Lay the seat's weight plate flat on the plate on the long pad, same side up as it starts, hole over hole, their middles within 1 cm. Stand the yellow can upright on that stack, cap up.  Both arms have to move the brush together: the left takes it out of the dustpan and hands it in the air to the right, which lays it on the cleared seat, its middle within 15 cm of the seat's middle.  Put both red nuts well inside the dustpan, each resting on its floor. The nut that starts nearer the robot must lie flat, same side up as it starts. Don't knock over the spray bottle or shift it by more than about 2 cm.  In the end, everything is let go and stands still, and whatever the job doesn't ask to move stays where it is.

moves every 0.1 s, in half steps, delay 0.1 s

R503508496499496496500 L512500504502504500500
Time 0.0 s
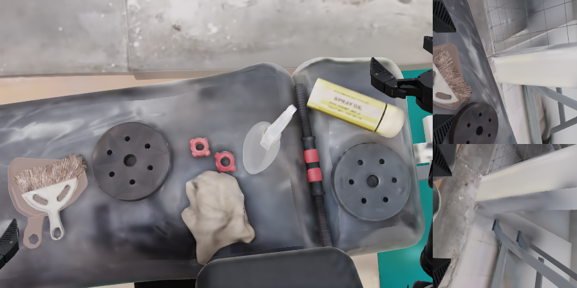C578 R587721350468558575592501539108e599714228 L400728273523560577596499473108e445704167

R505514491499492492500 L523498508502508502500
R516540474497480479500 L556498517505520505500
R526562459495470469500 L585494525509532507500e483476477
R537580443491464464500 L610494533511540508493e471472475
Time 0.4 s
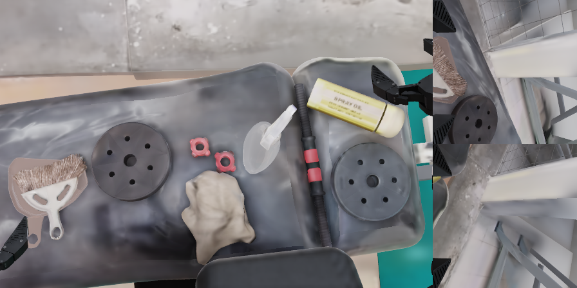C578 R590727346466563570585489552108e607710222 L411726277531556577592504460108e444703166

R540584435490458462500 L623496533511546510493
R544582426489456466500 L630490534511548510490
R544576420488456470500 L629488532513548510493e454490509
R544572410485456478500 L629484532515546510492e447492516
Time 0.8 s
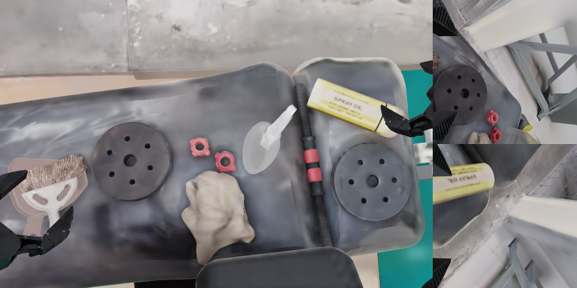C578 R596742332462575554559475577108e621700211 L436724284550554568573516433099e438700166

R541566403483454481500 L629486528513546510495
R541556399481458489500 L629480528513546508493
R538548396481460495500 L625476527515544508495
R536548396480462501500 L626474525515542508493
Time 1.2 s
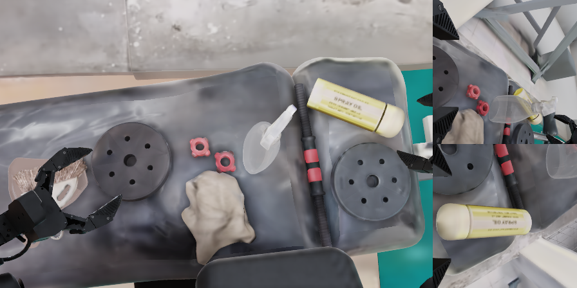C578 R603753312454583530528481594108e630690205 L461721290566552554547527416091e427701174

R532550398479464505500 L628472523515542508495
R529556415481472505500 L625470519515540508493
R523560429483478506500 L621468514515538508494
R511546455489486504500 L620468512513536506492
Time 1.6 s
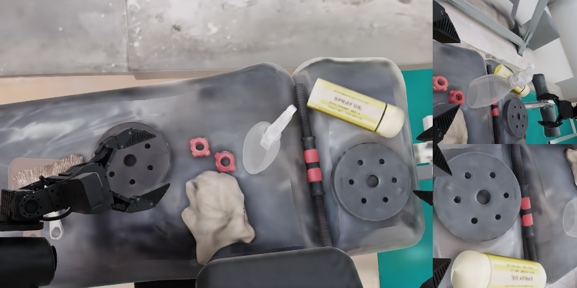C578 R608764294446584508506495600108e634685205 L486716294576553539520538410084e419704191

R505528481496494501500 L618468510513534506494
R499510496 L612468507515532506493
L607470502515532506495
L609472502517532509493
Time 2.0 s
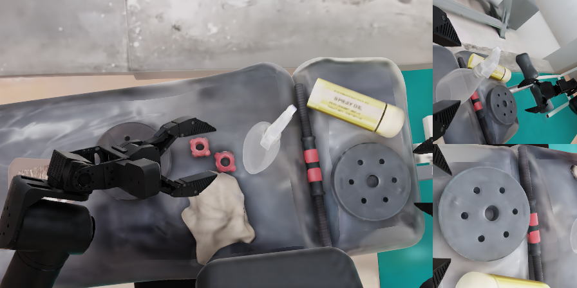C578 R608768291445583505504497600108e635685206 L509710296581553526497548412076e418707212

L613472501517532509495
L618478496521536511493
L618484496525536512495
L619496492530538515493
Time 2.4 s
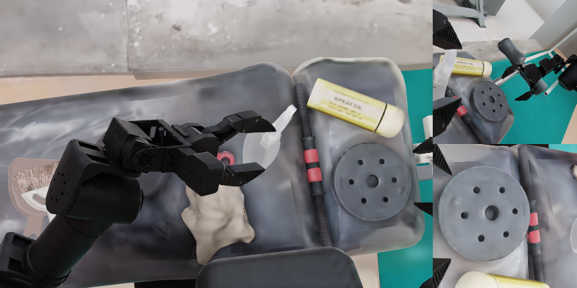C578 R608768291445583505504497600108e635685206 L533705296581556515473559424069e427709234

L615508489534540517494
L605528488537540520493
L593542490541538522495
L578564490545536525494
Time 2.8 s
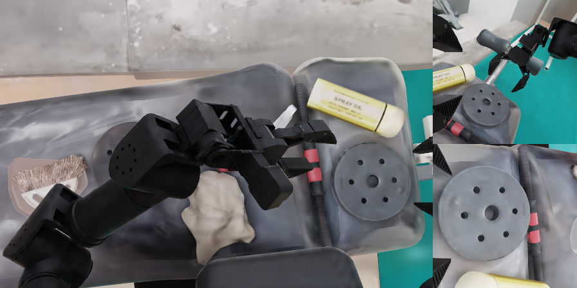C578 R608768291445583505504497600108e635685206 L554710294576564510446571454062e439706251

L571576488549536526500
L557594486549534526500
L548600487549534524500
L536610487545530523500e520484525
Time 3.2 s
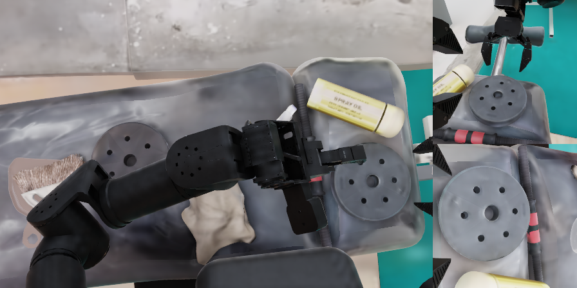C578 R608768291445583505504497600108e635685206 L567728292567572519428569497058e447702260

L530616488543526523500e522488517
L516610486534520519500
L512598486522516513500
L505568493513510508500
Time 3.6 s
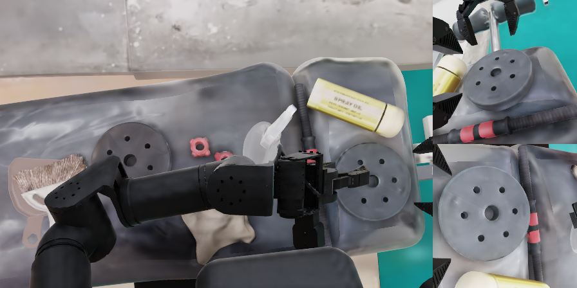C578 R608768291445583505504497600108e635685206 L571746292562573528422558523058e450701262

L501542492505506505500
L501518496
L501508496
L502502498
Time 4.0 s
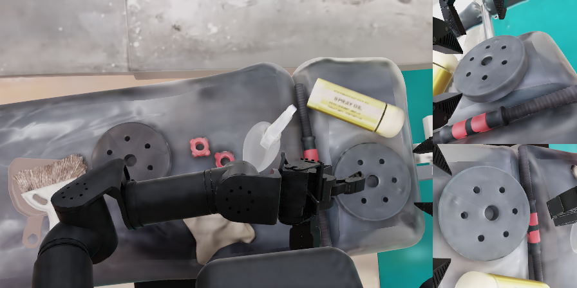C578 R608768291445583505504497600108e635685207 L572754291561574529421554529058e451702261

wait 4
R502506498 L503510496
R503514496500500502500 L503518492
R503522494 L503526492502500500500
R501524494501500504500 L503528494
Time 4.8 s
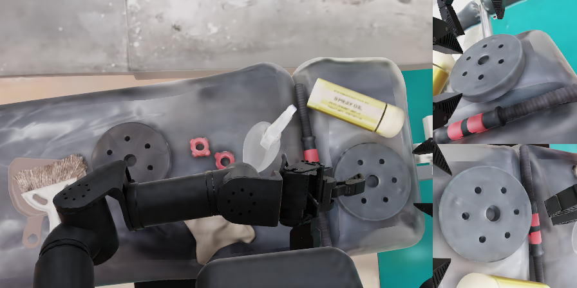C578 R608770291445583505504497600108e635686207 L573757290561573530421554530058e452703260

R499526494 L503530494
R499526492501502504500 L503528494502500500500
R499526494 L503528496
R499530496 L503530496
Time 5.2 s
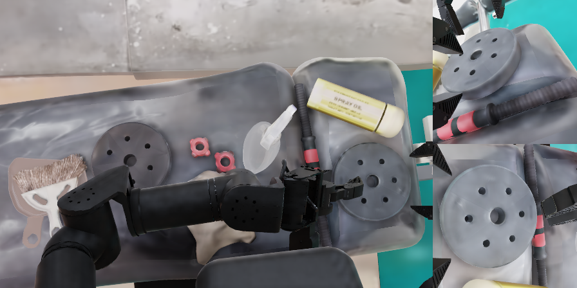C578 R609775290443582506504495600108e634688209 L573763289561573530421554531058e453704259

R496530497 L502530500
R496526497 L502528500
R494522499 L504524499
R492520499 L506520499
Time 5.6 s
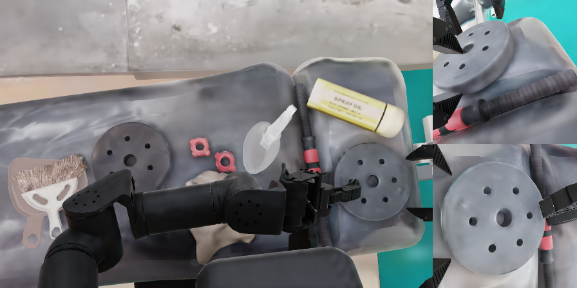C578 R608780290443582506504495600108e633689210 L574768289561573530421554530058e454705258

R488512498 L510512500
R486506498 L512506500
R484500502 L515498496500502498500
R482498501501500504500 L517494492501502496500
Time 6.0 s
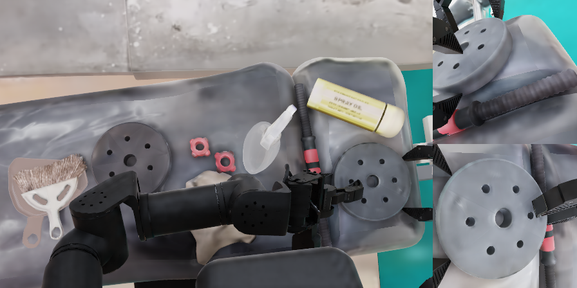C578 R606782290443582506504495600108e632690210 L576770289561573530421553530058e456705257

R480496499 L524488489499504494500
R478494501503498507500 L528484486499504492500
R474492500503498507500 L531480484499504492500
R471490502503498507500 L533476483497504491500
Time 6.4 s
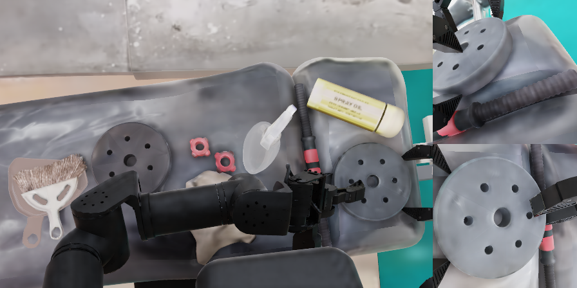C578 R606782290443582507504495600108e631691210 L576770289561573530421553531062e457705258

R469486503503498507500 L535472481498504490500
R467486503505498509500 L537468479500506490495
R465478505505496509500 L539460480500506488505
R465470505504496511500 L544450478500506488500
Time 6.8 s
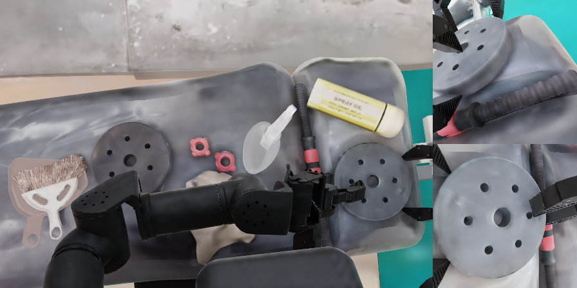C578 R606782290443582507505495600108e631690210 L576770289561573530421553530063e457705258

R465462507504496511500 L544438478500506488500
R466460509507496509500 L543430480500506486500
R466464509507496509500 L545436481500506486500
R467472505505496509500 L544444478498508486500
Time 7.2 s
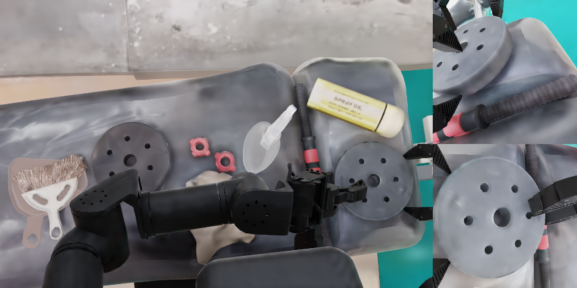C578 R605778290443582507504495600108e632690208 L576766289560574531420553530064e456705258

R467478505505496509500 L544450478498508486500
R469480505505496509500 L545452481500506486500
R467482505505496509500 L545454481500506486500
R469482505505496509500 L545454481500506486500
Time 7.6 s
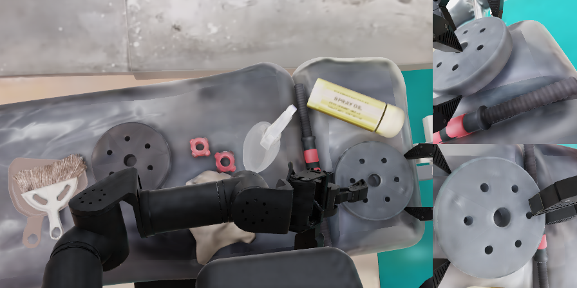C578 R605777290443582507504495600108e632689208 L576766289560574530421553530064e456705259

R469482505505496509500 L545454481500506486500
R469482505505496509500 L545454481500506486500
R469482505505496509500 L545456481500506486500
R469482505505496509500 L545456481500506486500
R467480505505498509500 L543454480500506486500
R467478505505498509500 L543452480500506486500
R465466507504498511500 L541440480500508486500
R463456507506498511500 L539430482500508486500
R458434508508500511500 L535410483502510486500
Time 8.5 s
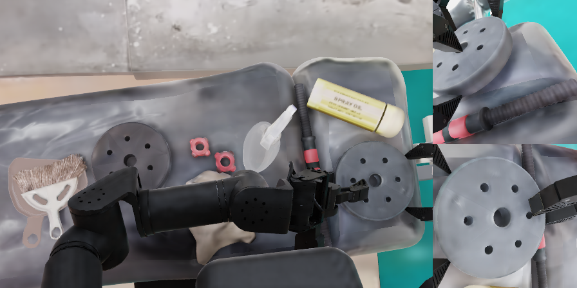C578 R605774290443582507505495600108e632688206 L576763289561574530421553531064e456703260

R455420505506502511500 L531396482502512488500
R448400508508502513500 L524378485501514490500
R444390510510504514500 L520370485503516490500
R442386511512504514500 L516368488505518491500
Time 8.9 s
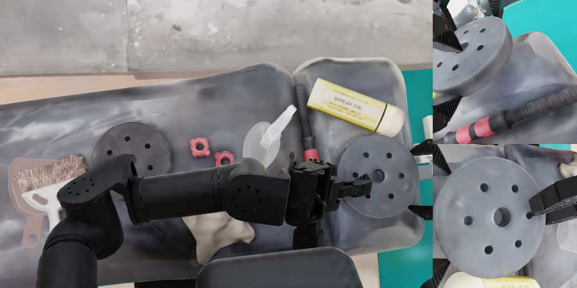C578 R602762290442581510509494599108e632685200 L573749290560575529421550534064e454699264

R438386511512504516500 L512370486505520493500
R431386514512504516500 L506372489505520493500
R427388515512502516500 L500378490505518495500
R422392519510500514500 L493382491503516494500
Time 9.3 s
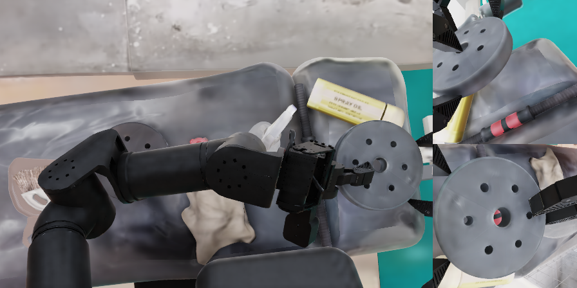C578 R595741293439577519518490598108e630683193 L567727295559576527422545543064e450689272

R420394520508498513500 L491388495501516494500
R416400524508494513500 L484396498499512494500
R413406527506490511500 L480402499499508494500
R407412528505486509500 L469412501497504493500e463450517
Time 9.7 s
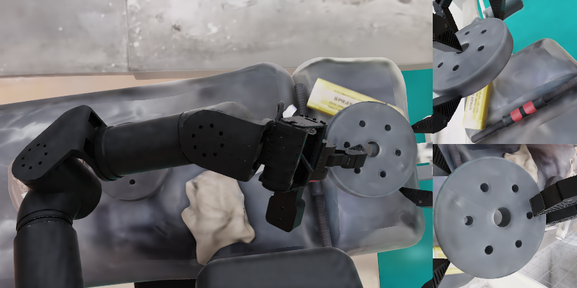C578 R585726297436574521521491597108e632683197 L557710300557578526421542545064e444679277

R404418530503484507500 L465418503495502491500e456452512
R399428529503482507500 L457432502495500491500
R397436527501480506500 L454440499495498491500
R398446521501480504500 L454448495495498491500
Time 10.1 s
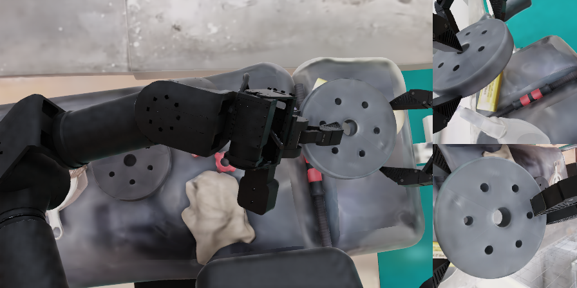C578 R570715305434574515515493599108e638682213 L543699306555579528419543539064e434672277

R400450519504480503500 L454454495496498489500
R401456513502480502500 L455462489496498489500
R403460510502480502500 L457466488496498489500
R410464505503482505500 L466470483496500487500e462508472
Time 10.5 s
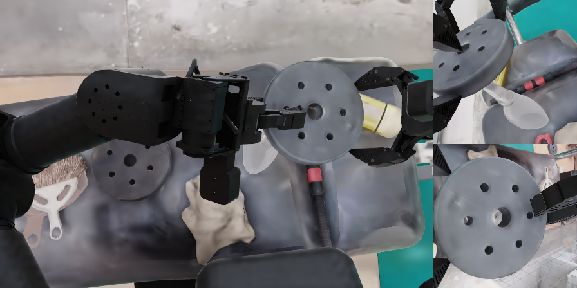C578 R556710310435575510508494600108e642679231 L529694310554578531416544532064e423670273

R415466503503482505500 L470474481498502488500e468512473
R417470500501484504500 L472478482498502488500
R417470500503484505500 L474478482498502488490
R413472499503484505500 L472480482498502488490
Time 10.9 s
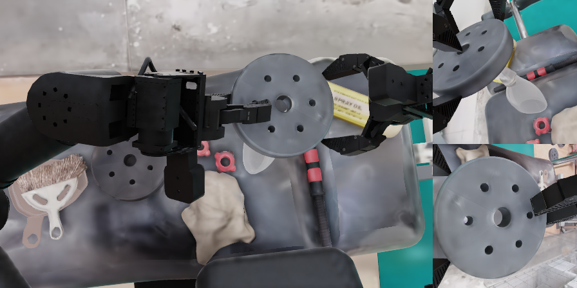C578 R544707313435576505501495600108e640675248 L516692311553578533416546528064e414670266

R407474498503484505500 L468482481498502488504
R401478497503482505500 L462486482498500486500
R395482496503482505500 L458490482498500486500
R390488494504482503500 L454498481498500486500e457506439
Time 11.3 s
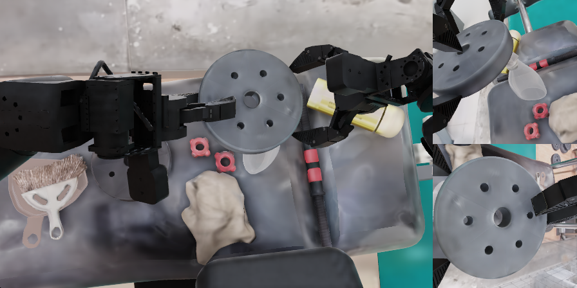C578 R528707315437578501495495600108e629678264 L500692312553576537416549522064e403669254

R388492493504480503500 L454504481498498484500e459506433
R386502491502480502500 L455512479499498482500
R385508487502480502500 L455518479499500482500
R388516481502482502500 L459528478496500483500
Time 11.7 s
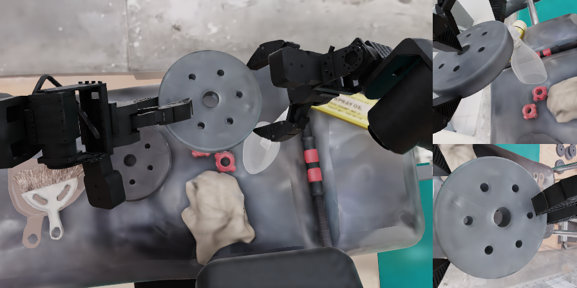C578 R513711317439580497488495599108e617680276 L485697312554574540416552518064e394667241

R392522480500482502500 L465532479497500481490
R398528477498482502500 L473538478497500479490
R401532475500482502500 L479542479495500479504e484484445
R405538472500482502500 L485546480495500479500e490488456
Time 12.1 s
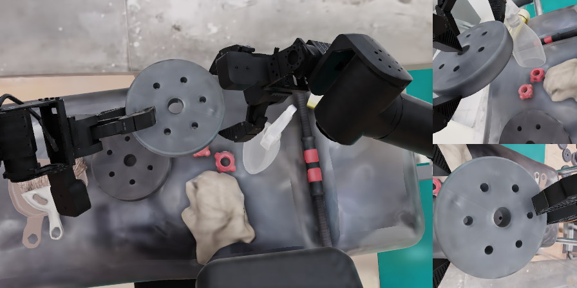C578 R497722317444582492482497598108e603683283 L468709311556571542418556512064e387661225

R407540470498484502500 L491548480495500477500
R412540469498484502500 L499548482495502477490
R416538467497484504500 L504546484497502479490
R424528466497486504500 L514534486497502479490
